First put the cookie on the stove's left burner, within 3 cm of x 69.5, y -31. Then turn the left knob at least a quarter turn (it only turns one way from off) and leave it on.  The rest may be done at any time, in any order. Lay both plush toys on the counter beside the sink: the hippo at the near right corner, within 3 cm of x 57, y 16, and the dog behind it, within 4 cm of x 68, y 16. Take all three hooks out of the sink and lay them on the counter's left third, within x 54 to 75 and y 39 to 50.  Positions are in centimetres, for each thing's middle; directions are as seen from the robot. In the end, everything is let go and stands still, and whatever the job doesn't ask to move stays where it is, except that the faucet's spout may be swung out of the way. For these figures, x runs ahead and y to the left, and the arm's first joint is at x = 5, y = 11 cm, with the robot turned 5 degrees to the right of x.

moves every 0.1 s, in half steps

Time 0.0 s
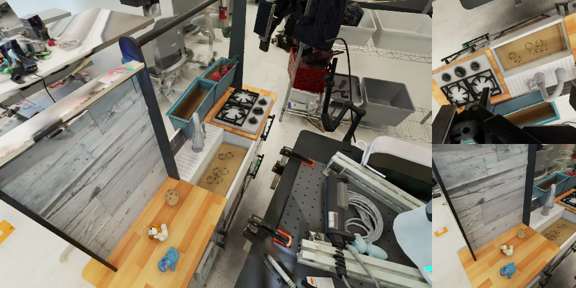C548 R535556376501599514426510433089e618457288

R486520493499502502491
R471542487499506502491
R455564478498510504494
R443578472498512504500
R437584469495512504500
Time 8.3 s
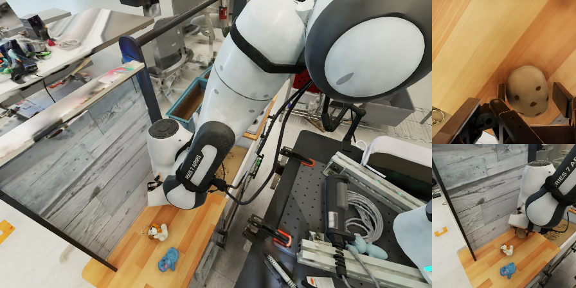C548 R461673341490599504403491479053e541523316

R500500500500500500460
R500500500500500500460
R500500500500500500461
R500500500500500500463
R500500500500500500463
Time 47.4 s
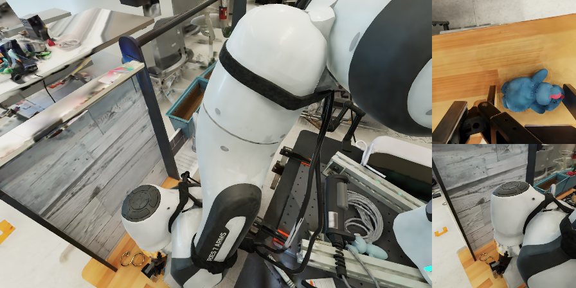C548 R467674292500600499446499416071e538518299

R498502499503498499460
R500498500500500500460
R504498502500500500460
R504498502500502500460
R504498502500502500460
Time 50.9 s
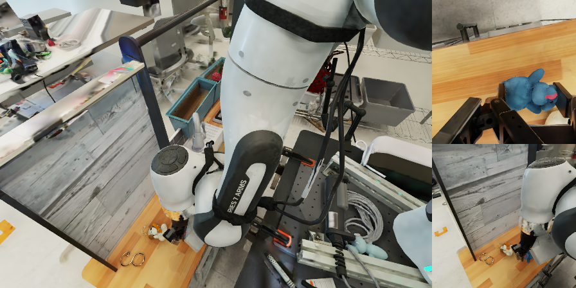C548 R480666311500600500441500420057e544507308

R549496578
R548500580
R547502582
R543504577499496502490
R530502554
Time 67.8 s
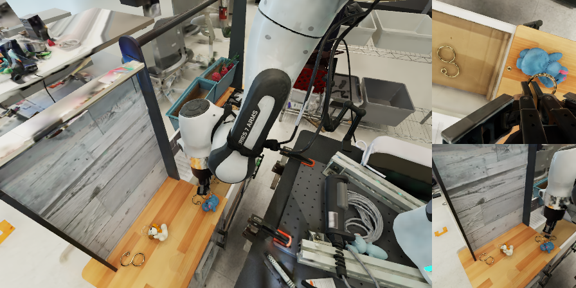C548 R492663341505600498486499401007e554505328

R465470438503492506493
R460470431505490507493
R467472446505492507493
R462474444505492507493
R458474442503490506493
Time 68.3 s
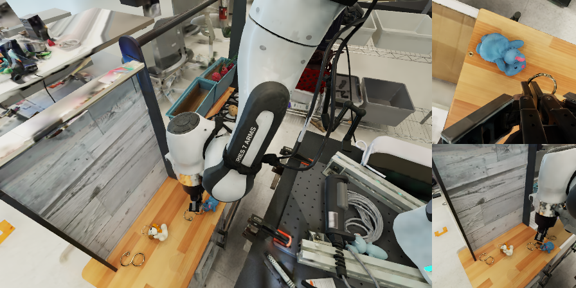C548 R486662328504600498493498400007e550505323

R451474435503488506493
R456476450505490507493
R451480447506490506493
R448482445504490505493
R440484439504490505493
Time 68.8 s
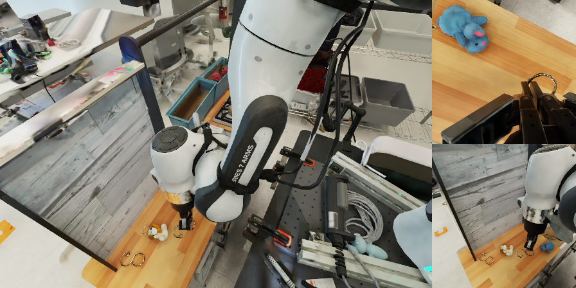C548 R480661316502600498501498400007e548505317

R450488453504494505493
R447490454
R442490451
R434490445
R442488456
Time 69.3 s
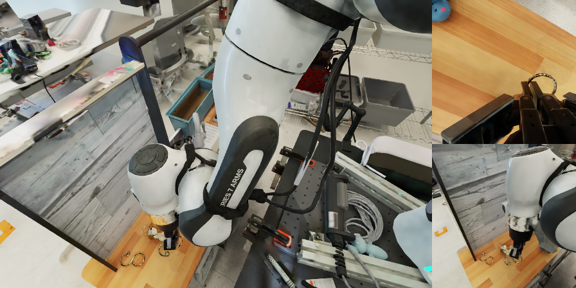C548 R470661303500600498506498400007e544508311

R438496454
R436504455
R431510450
R441510462
R451520472
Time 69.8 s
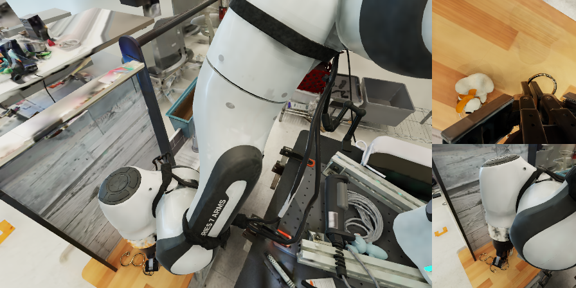C548 R461663293500600499506499400007e540514305

R461526484
R466530491
R469528495
R470522498
R475508500
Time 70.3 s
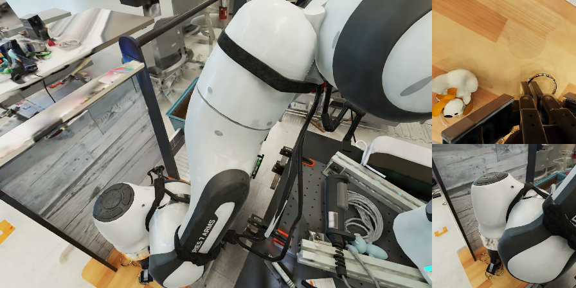C548 R458670289500600498506498400007e538521303

R479504505
R482502509
R484502509
R485504510
R485506510
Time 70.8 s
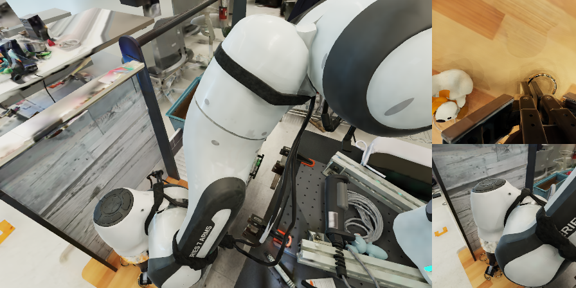C548 R457673289500600498506498400007e537525303

R487502511
R487496511
R485490510
R487490511504504500516
R487490511504504500516
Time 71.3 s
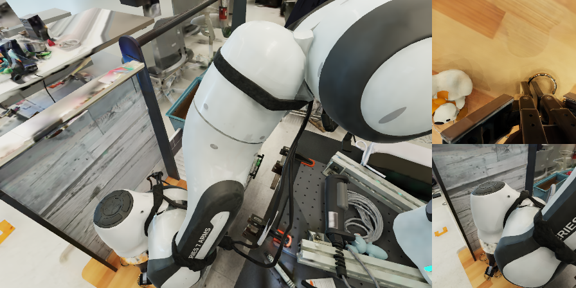C548 R456674289500600498505498400012e537526303

R491490509504504500516
R494492506502502501507
R498494504
R501496503
R503496504
R504496502
R502496501
R502496501
R502496501
R503496499
R503496499
R503496499
R504496500
R504498500
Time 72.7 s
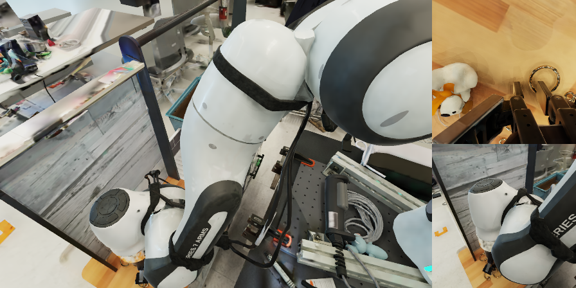C548 R455673290500600500504500400023e536526302

R504498500
R504500500
hold
hold
hold
hold
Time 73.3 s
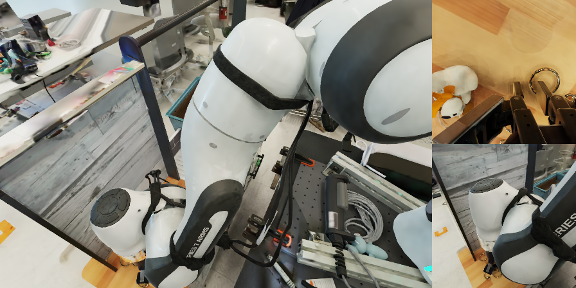C548 R455673290500600500504500400023e537525303

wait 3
R503474499500502500500
R507448499500506500500
R512412520500512500500
R520382540500518500500
R520402565501520498540
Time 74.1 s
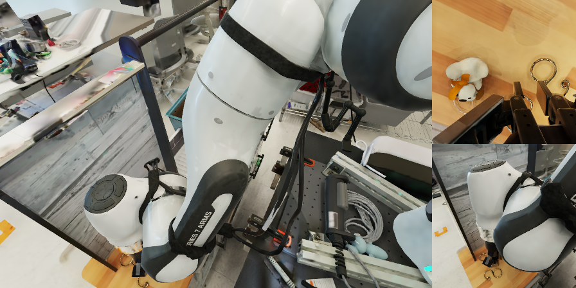C548 R455662294499600500500500400025e539518304

R522434575499518497540
R517468570499516497540
R514492555496512498540
R507502538496510498536
R502510526496508498527
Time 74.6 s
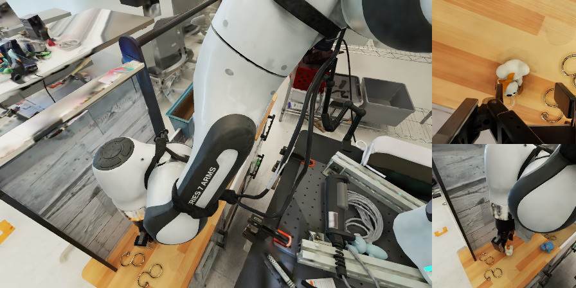C548 R458656307500600501491501400066e543510310

R498512517496506498518
R496516512498504499510
R493520512498504499500
R492524511
R491526513497506501500
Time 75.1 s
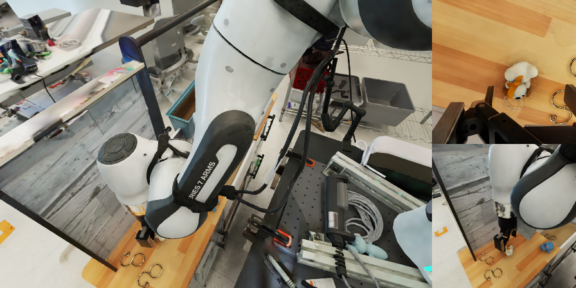C548 R459657309500600501489501401080e543511311

R487528516497506501500
R485526512
R482522509
R479518505
R478516502
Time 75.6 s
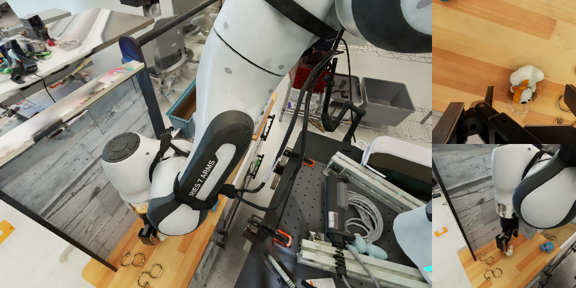C548 R460658311501600500488501401080e543512312

R478516502
R481516501
R483516502
R487512500
R491508500
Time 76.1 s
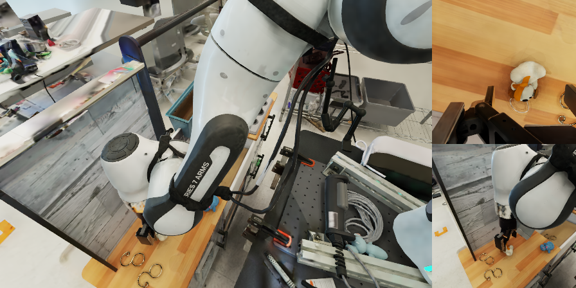C548 R458660311500600499486499401080e542514312

R494502499
hold
hold
hold
R504496502
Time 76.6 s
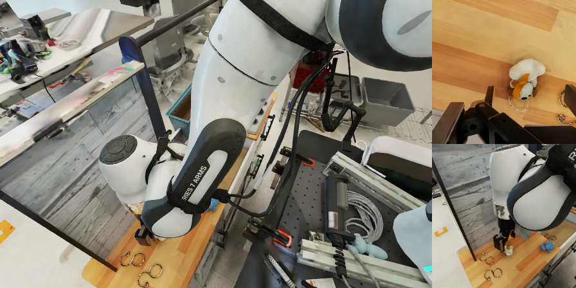C548 R457660311500600500487500401080e541515311

R504498502
R504498500
R503498499
R504498497
R505498498
R505498498
R505498498
R503496499
R503496499
R502496501
R502496501
R502496501
hold
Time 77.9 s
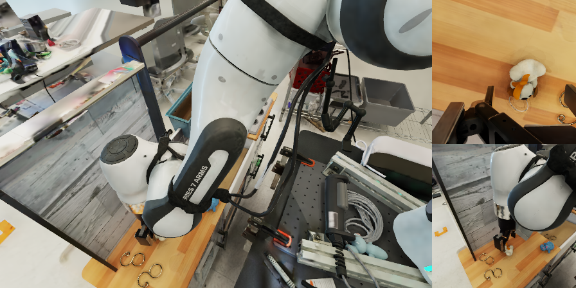C548 R457660311500600500487500401080e541514311

hold
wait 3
R502518496
R505536491
R504548493
R499556493
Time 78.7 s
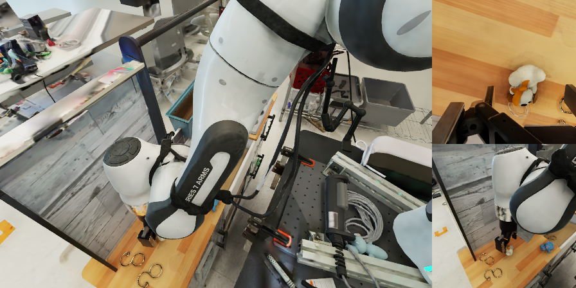C548 R459662311501600499487499401080e541515311

R494556494
R488552496
R483542498
R480536499
R480534499
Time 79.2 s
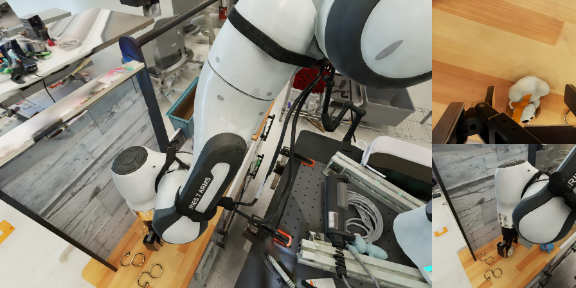C548 R460668310501600499487499401080e540519311

R480536499
R480538499
R480536499
R482530500
R481524501
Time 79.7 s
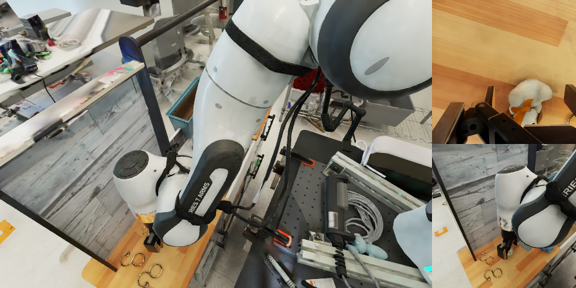C548 R460671310501600499487499401080e539522311

R481520501
R482518500
R482518500502500501460
R487518500502500501460
R491514500502500501460
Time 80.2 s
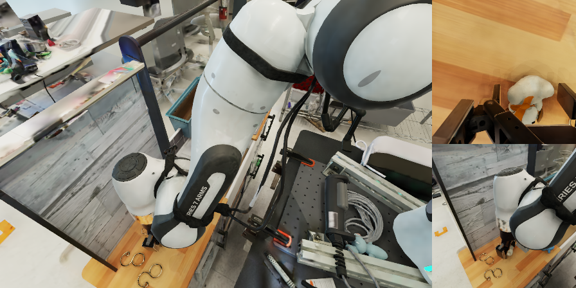C548 R458673310500600499487499401063e539524311

R495508502502500501460
R497502501502500501460
R499496502500500500460
R502496501500500500460
R504496502500500500461
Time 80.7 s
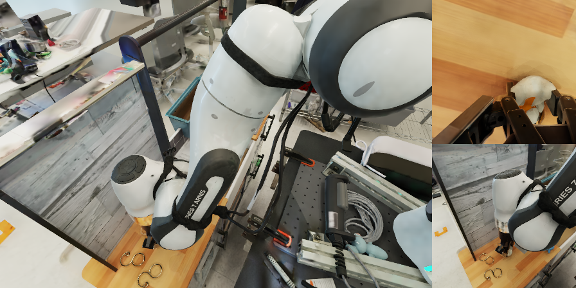C548 R457674310500600499487499401039e538525310

R504496500501500498461
R504496500
R504496500
R504496500
R504496500
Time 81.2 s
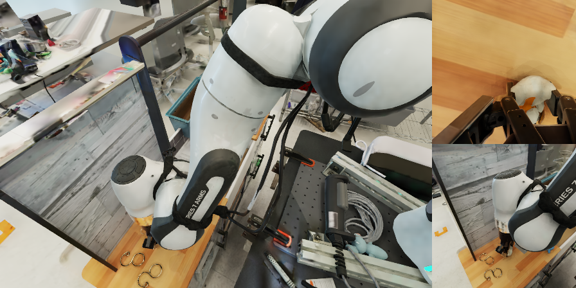C548 R457674310500600500487500401039e538525310

R504496500
R504496500
R504496500
R504496500
R504496500
R504496500
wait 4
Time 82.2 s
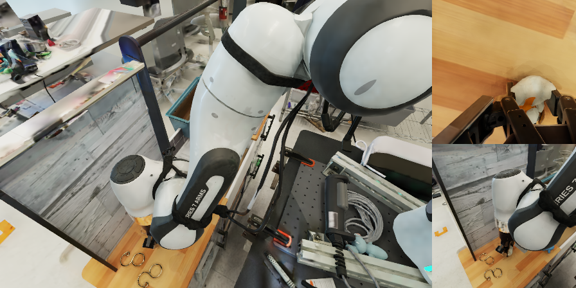C548 R458673310500600500487500401039e539525310

hold
hold
hold
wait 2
R507480499499510502490
R514458499498520504490
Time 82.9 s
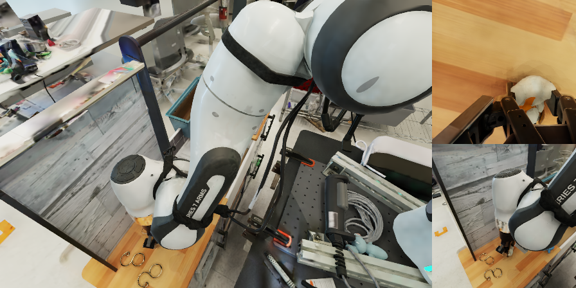C548 R459673310501600500485500401039e539523310

R541450499500528504490
R565450501499534506490
R579458501499532506490
R593472508499538506490
R596482515499542506490
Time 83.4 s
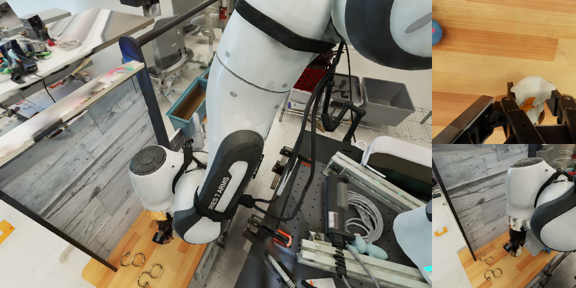C548 R468666310499600500468500405039e542513310

R570488512499532506490
R551490536501536507490
R531490557500542509490
R508490579500542509490
R490492592500538509490
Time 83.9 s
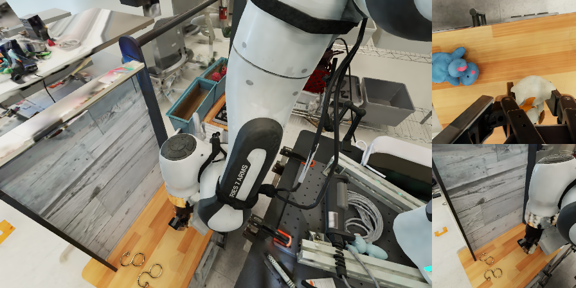C548 R480665320497600501445499417039e545507312

R476496596500536509490
R465500597500532509490
R454506596501530507490
R449512588499526506490
R455518567498520504490
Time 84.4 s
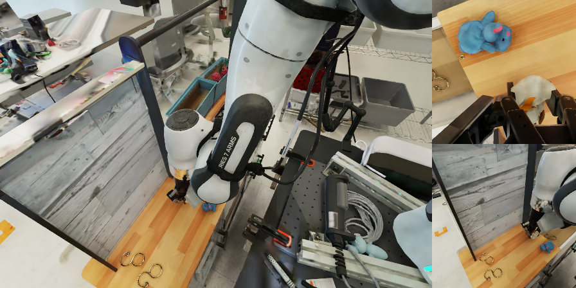C548 R477663337494600503430498429039e547507318

R459530555498520504490
R462538546498522504490
R463540539498522504490
R467540537498520504490
R469536533498518504490
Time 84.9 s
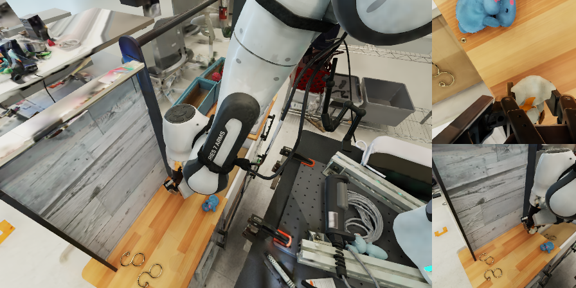C548 R474665345493600503422496438039e546512321

R474530527499514502490
R476532519499512502490
R479534514499512502490
R481536510499512502490
R482538509499512502490
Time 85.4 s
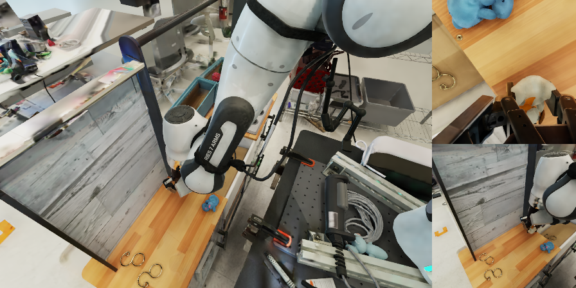C548 R473668347493600503418496443039e545515322

R482536509499510502490
R480530508501506503490
R480524508
R481520506501502503528
R481518506501502503528
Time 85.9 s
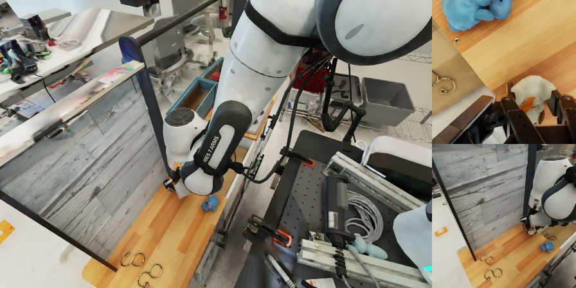C548 R472670347493600503416496446043e545517322

R483518507501502503528
R484516505501500503520
R489514503502500501512
R493508501
R497502501
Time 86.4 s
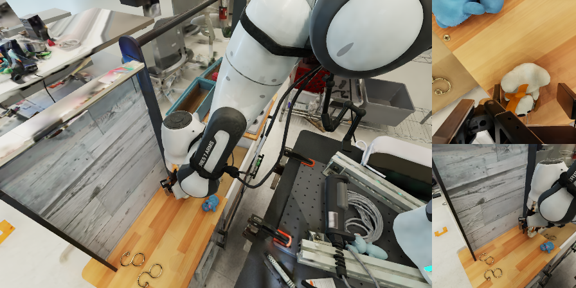C548 R470673348492600503415495447067e544520321

hold
R501496503
R504496502
R504496502
R503496499
